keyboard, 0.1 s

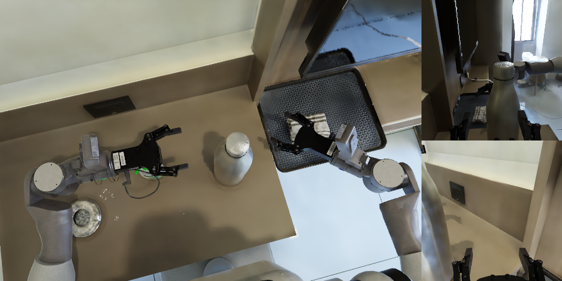R 181 810 250, -85 16 50, 50 0 86, 70. L -66 681 164, 98 -4 20, 20 -1 -98, 70. Camera 1022, 0 97 26, 100 0 0

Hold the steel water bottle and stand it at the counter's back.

R> a1 w1 L> d4 r1 e1
